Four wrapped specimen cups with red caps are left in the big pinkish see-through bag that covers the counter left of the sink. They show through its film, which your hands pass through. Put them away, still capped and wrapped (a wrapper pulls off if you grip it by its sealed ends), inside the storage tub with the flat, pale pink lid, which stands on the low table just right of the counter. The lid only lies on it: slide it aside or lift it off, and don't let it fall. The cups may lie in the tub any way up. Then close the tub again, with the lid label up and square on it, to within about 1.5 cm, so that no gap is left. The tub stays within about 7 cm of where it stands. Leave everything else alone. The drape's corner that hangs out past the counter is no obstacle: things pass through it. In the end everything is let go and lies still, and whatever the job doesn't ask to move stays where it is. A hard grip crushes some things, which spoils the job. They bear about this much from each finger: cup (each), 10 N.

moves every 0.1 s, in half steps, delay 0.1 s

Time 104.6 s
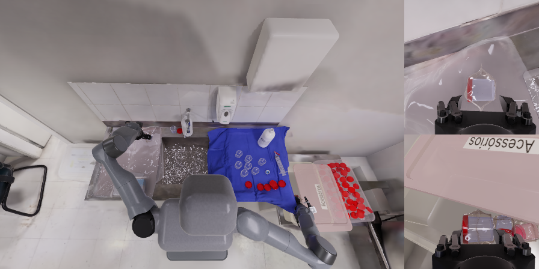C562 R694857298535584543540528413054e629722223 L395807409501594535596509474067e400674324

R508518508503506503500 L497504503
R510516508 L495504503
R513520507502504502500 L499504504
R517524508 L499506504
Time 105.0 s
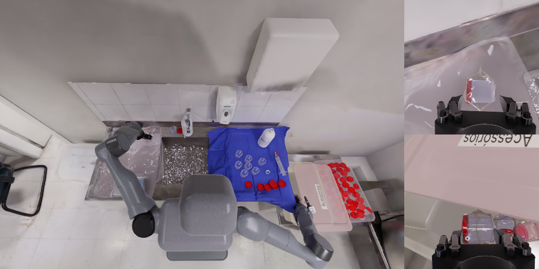C562 R696861300535583543536530412054e630726225 L395808410501594535596509474067e402674325

R516524510502504500500 L501506506
R516524510 L501506506
R514526509503502503500 L503504507
R515526507503504503500 L503504507
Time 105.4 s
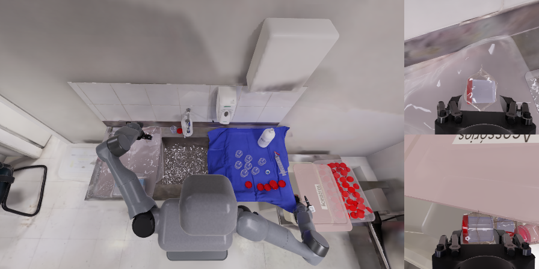C562 R699866301535583543534531411054e630732229 L394810410501594535596509474067e403675326

R515524505 L503504507e512504509
R513526507 L503504505e512504509
R513526507 L497504503
R513528507 L497506503
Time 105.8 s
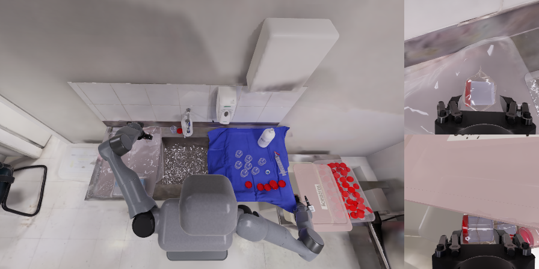C562 R702871302535583543532532411054e628739231 L395811411501594535596509474067e404676327

R512528509 L499504504
R511528507 L501504504
R510526508e480550508 L501504506
R511528507e475554509 L501504504
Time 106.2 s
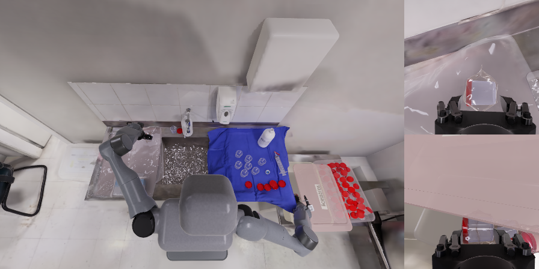C562 R704876304535583543533532411054e626746234 L394812411501594535596509474067e404677328

R513526507503506503500 L503502505
R507516506 L503500505
R507514506 L503500505
R505520503e483534513 L501502506
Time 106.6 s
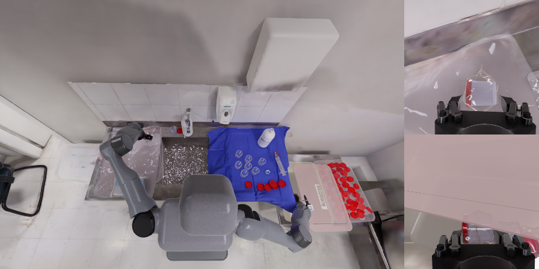C562 R706880305535583543531533411054e623753237 L394813411501594535596509474067e404678328

R505522503e480538514 L501502506
R505518505 L503502505
R505516505 L503500505
R505516503 L503500505
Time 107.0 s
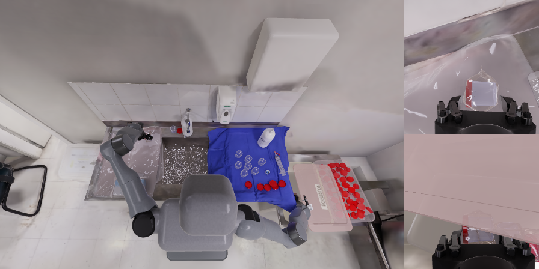C562 R707884306535583543531533411054e621759240 L394814412501594535596509474067e404678329

R503514503 L501500504
R504514501e486524515 L501502504
R502512500e484524515 L501502504
R502512502 L503500505e509500506
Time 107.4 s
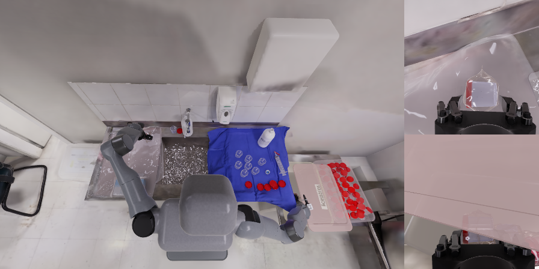C562 R709886306535584542532532411054e619762244 L394814412501594535596509474067e405679329

R502510502 L503498505e511500505
R502510500 L500500502
R502512500
R502512500 L500502502
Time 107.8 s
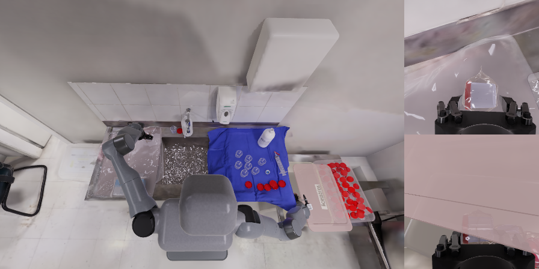C562 R709888307535583543531533411054e618765247 L395814412501594535596509474067e406679329

R500512502
R500512502
R500512500 L500500502
R502512500 L500502502
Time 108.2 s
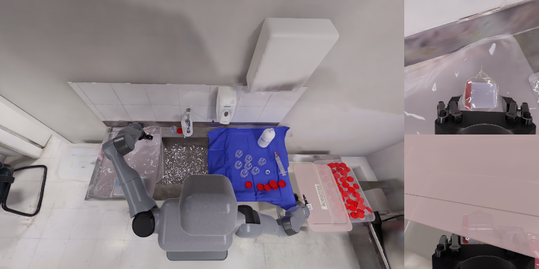C562 R710890308535583543531533411054e617766251 L394814412501594535596509474067e406679330

R500510500e489514530
R498506500
hold
hold
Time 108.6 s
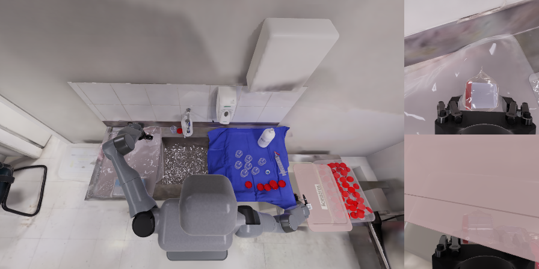C562 R710891308535583543531532411054e616768255 L394815412501594535596509474067e406679330

R498504498
R498504498
hold
hold
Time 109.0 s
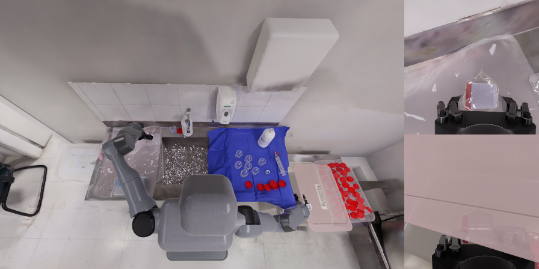C562 R710891308535583543531533411054e616768255 L394815413501594535596509474067e406679330

hold
R498500500500498500513 L500500500500500500495
R500500500500498500513 L500500500500500500495
R500500498500500500510 L500500500500500500495
